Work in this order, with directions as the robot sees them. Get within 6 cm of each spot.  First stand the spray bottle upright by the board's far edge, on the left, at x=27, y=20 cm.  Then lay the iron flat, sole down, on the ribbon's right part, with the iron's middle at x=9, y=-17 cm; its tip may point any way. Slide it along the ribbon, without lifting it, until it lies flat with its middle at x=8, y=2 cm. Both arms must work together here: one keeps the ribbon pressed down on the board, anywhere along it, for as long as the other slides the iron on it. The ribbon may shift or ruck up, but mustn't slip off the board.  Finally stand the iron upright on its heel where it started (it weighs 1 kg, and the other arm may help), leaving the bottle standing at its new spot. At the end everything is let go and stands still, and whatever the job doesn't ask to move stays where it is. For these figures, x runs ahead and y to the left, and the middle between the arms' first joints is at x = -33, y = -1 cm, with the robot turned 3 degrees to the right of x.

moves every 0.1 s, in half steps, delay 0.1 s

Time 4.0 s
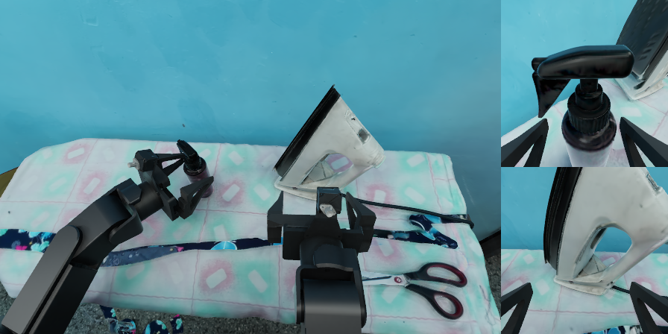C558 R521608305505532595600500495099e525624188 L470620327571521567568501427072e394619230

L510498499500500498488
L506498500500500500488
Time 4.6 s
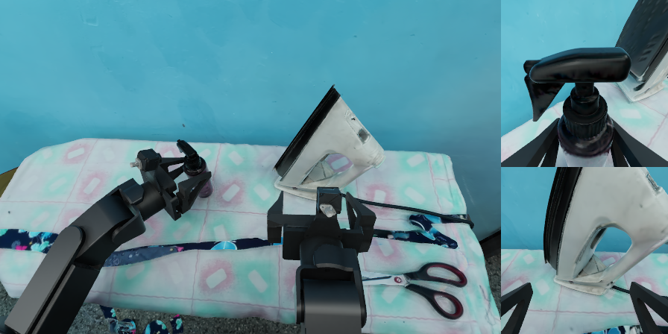C558 R521608305505532595600500495099e525624188 L471620327571520567569500427045e395619230

L500498500500500500488
L500498498500500500494
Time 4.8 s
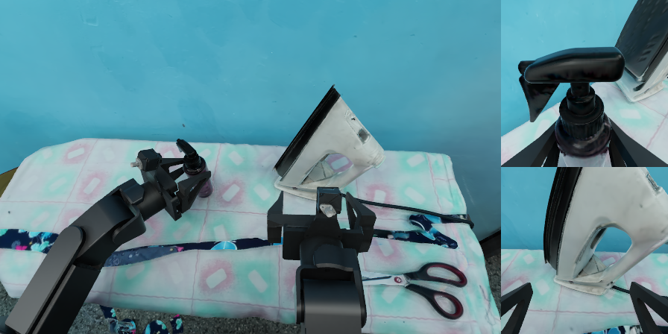C558 R521608305505532595600500495099e525624188 L471620327571520567569500427043e395619230

L500498500500500500494
L500484500500500500494
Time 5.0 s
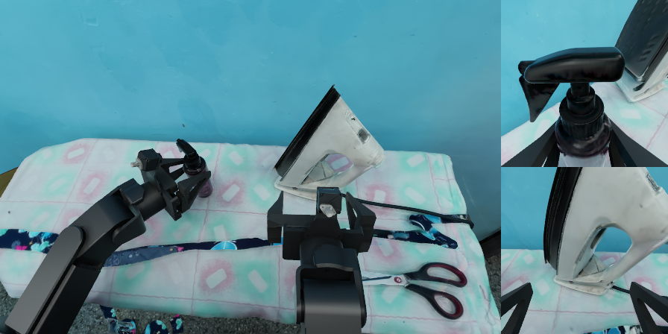C558 R521608305505532595600500495099e525624188 L471620327571520567569500427043e395619230

L500472500500500500504
L498464498
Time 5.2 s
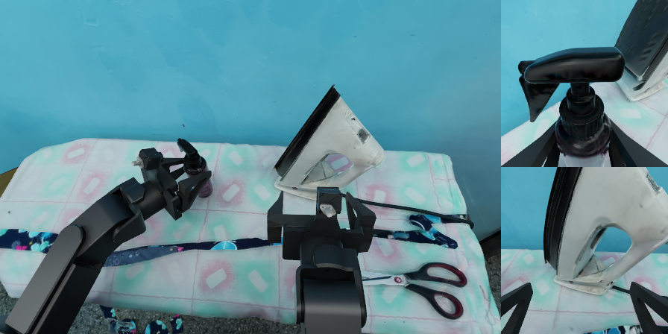C558 R521608305505532595600500495099e525624188 L471620327571522567569500427043e395619231

L498452500
L502454500506500496500
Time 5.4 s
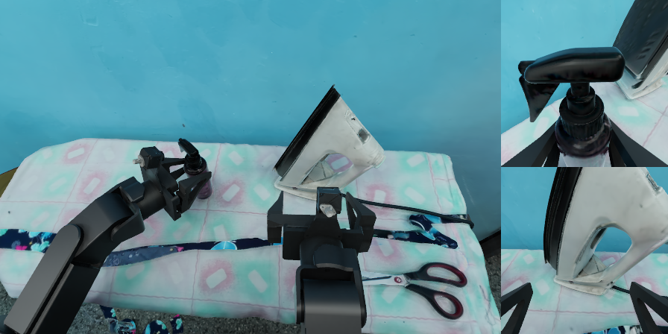C558 R521608305505532595600500495099e525624188 L472619326571525566568500427043e395619231

L500464504508498495500
L498474504506498496500
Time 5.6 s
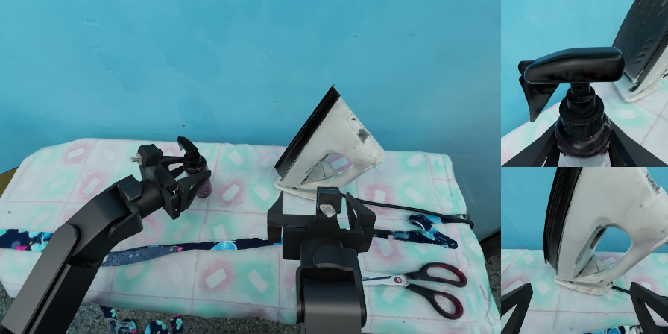C558 R521608305505532595600500495099e525624188 L472617326571524566568500427043e395619231

L498476504504500496500
L496478504
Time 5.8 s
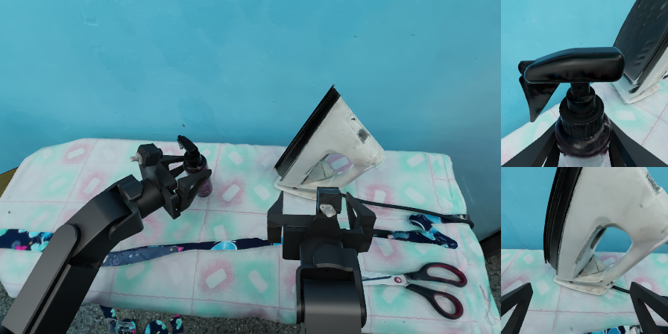C558 R521608305505532595600500495099e525624188 L472616326571524566568500427043e396619231

L496478504506498498500
L496480504
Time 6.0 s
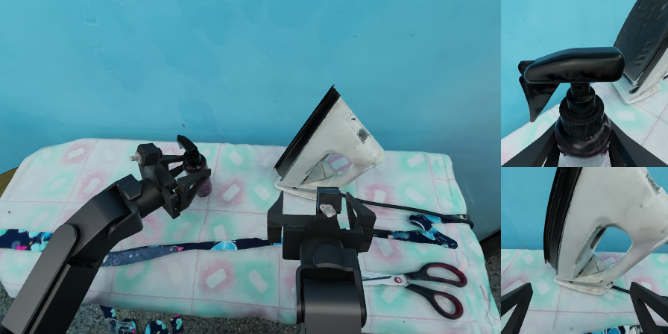C558 R521608305505532595600500495099e525624188 L472616326571523566568500427043e396619231

L498486502
L498494502
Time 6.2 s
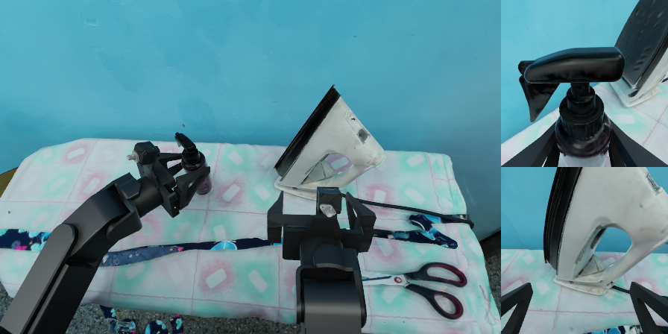C558 R521608305505532595600500495099e525624188 L472614326571522567568500427043e396619231

hold
hold
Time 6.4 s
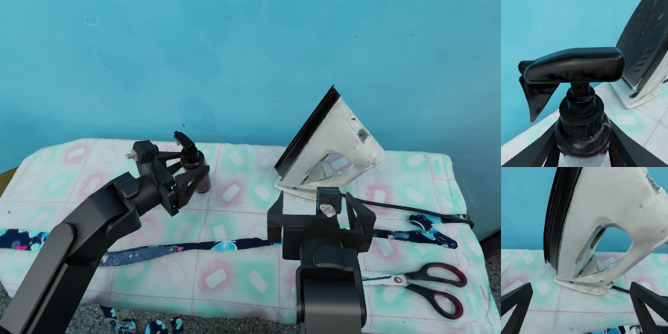C558 R521608305505532595600500495099e525624188 L472614326571521567568501427043e396619231

hold
L490500505500498498500
L478502508500494500500
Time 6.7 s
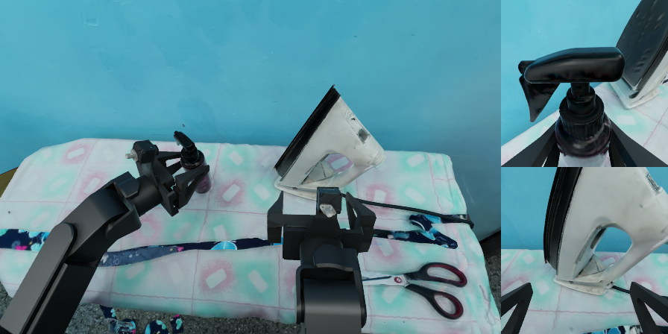C558 R521608305505532595600500495099e525624188 L472613326571521567569501427043e396619231

L453506517498486502500
L435508521498482500500
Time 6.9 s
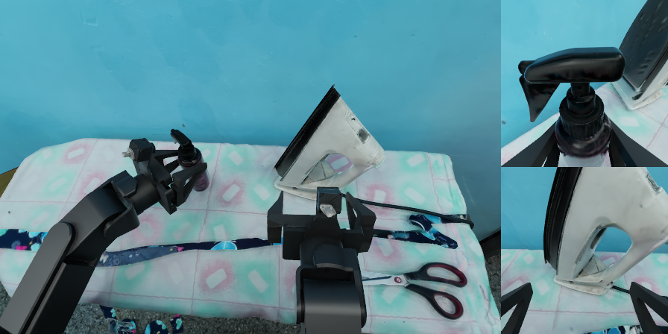C558 R521608305505532595600500495099e525624188 L470613328569520569570500429043e396619231

L414510526500476500500
L398516531498472502500
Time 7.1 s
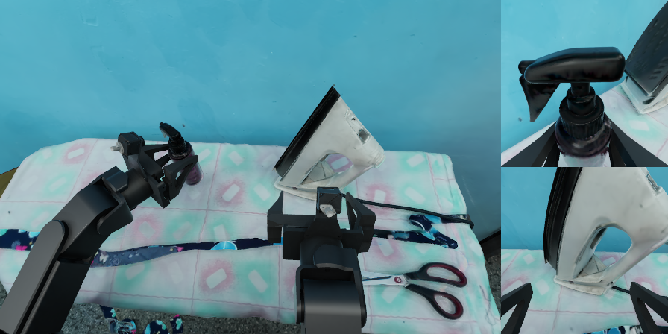C558 R521608305505532595600500495099e525624188 L464611331565518574575499434043e395619230

L388522532496472504500
L392518532498472504500
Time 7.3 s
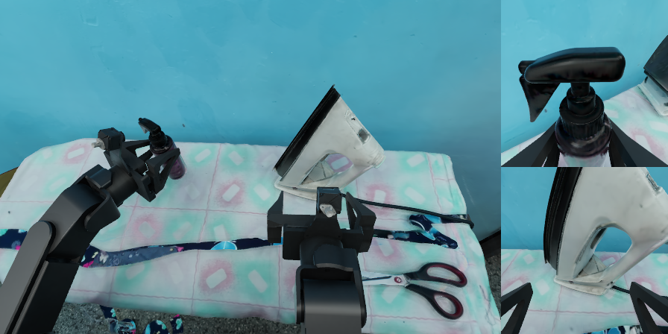C558 R521608305505532595600500495099e525624188 L454611335557518580581499442043e393619229

L392518532498470504500
L394520529496472502500
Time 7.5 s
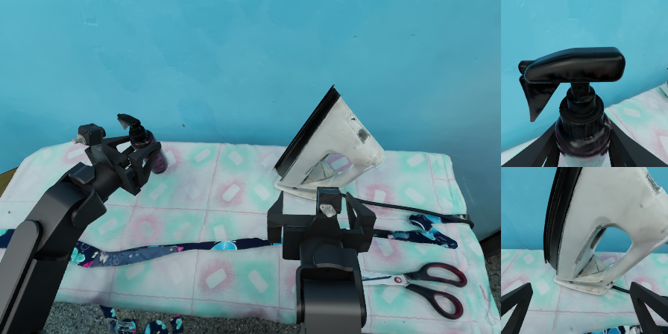C558 R521608305505532595600500495099e525624188 L444611339549518585587500451043e391619228

L394524529496472502500
L388528534496470502500
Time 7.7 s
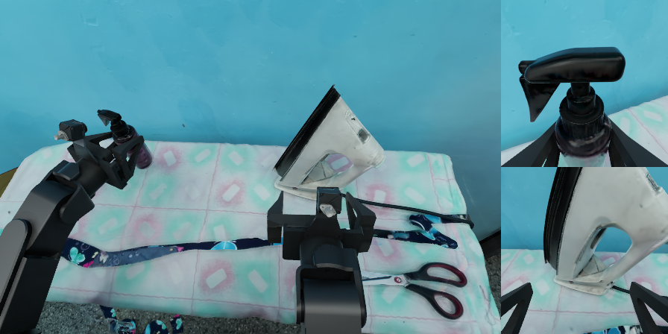C558 R521608305505532595600500495099e525624188 L435610342540517590591499459043e390619227

L398534529494474502500
L408544526492476505500
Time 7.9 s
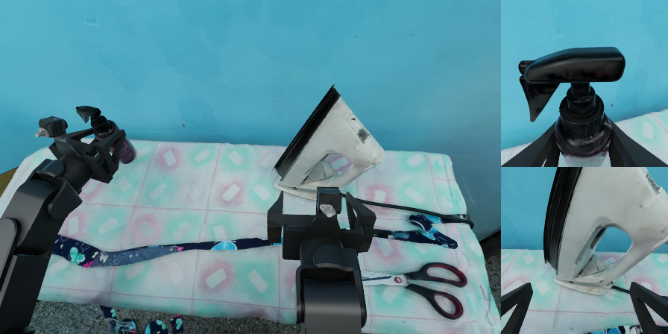C558 R521608305505532595600500495099e525624188 L425610345532516593595499468043e388619227

L429544523492482505500
L447540518494486502500
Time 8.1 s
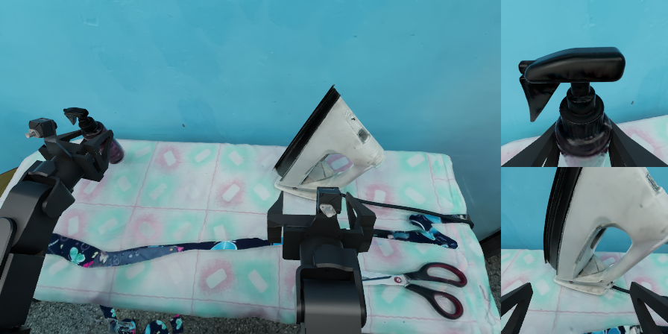C558 R521608305505532595600500495099e525624188 L418613347524518595597499475043e387618227

L467542510496492502500
L478546504494496502500
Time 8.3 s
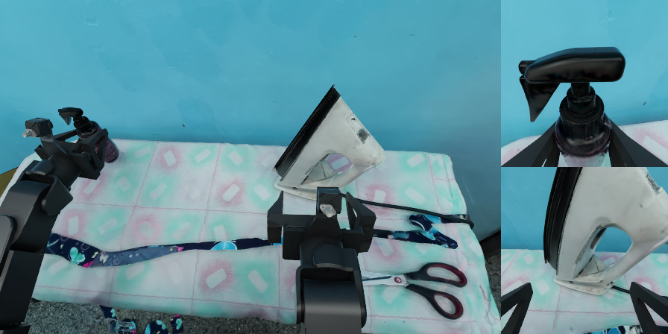C558 R521608305505532595600500495099e525624188 L414614348521517596598499479043e387618227

L486544501492498505500
L488536501494500504500
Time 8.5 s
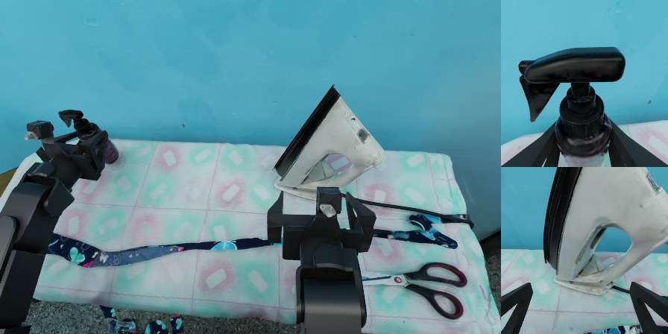C558 R521608305505532595600500495099e525624188 L413617349520518596598499480043e387618227

L490530499
L490526499494498502500
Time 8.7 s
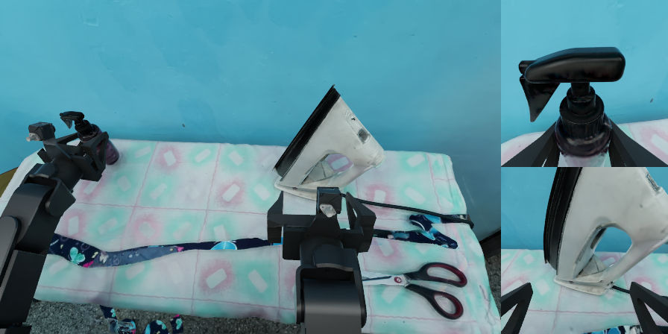C558 R521608305505532595600500495099e525624188 L413617349520518596598499480043e387618227

L490524499494498502500
L492522499
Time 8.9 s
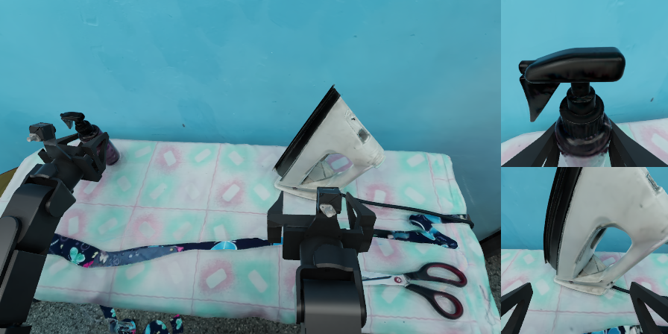C558 R521608305505532595600500495099e525624188 L413618349520518596598499480043e387618227

L492522499
L492518499
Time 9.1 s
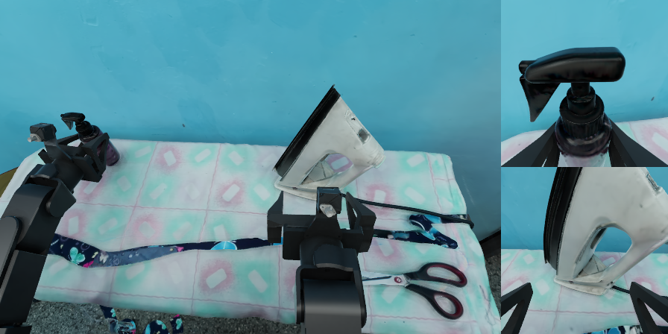C558 R521608305505532595600500495099e525624188 L413619349520519596598499480043e387618227

L494512498
L498508498
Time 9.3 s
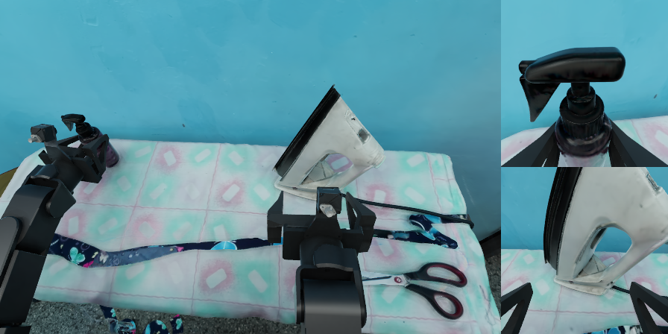C558 R521608305505532595600500495099e525624188 L412620349519519596598499481043e387618227

L500508498
L500508498
L500506500
L498504500
L498504500
L500504500
L500504500
L498504500
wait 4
L500502500500500500528
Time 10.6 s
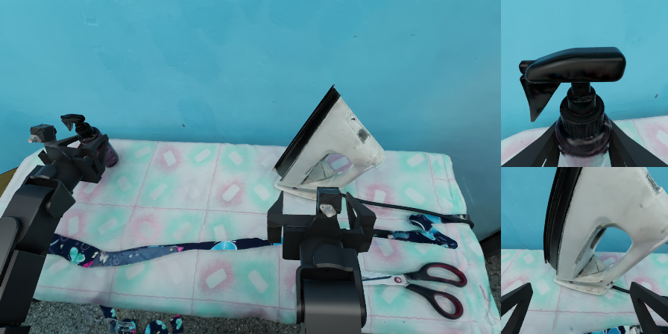C558 R521608305505532595600500495099e525624188 L412620349519519596598499481043e386618227

L500502500500500500528
L502498500500500500518
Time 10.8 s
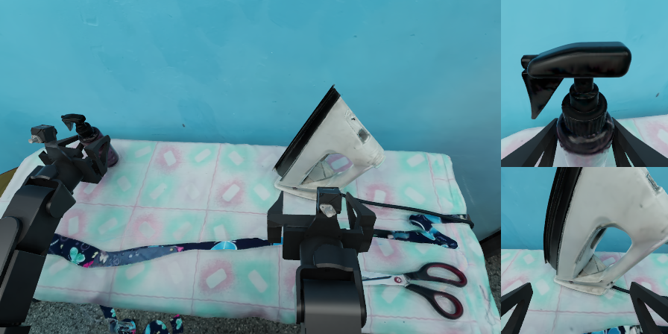C558 R521608305505532595600500495099e525624188 L411621349519520596598499481059e386618227

L504490500
L504488500
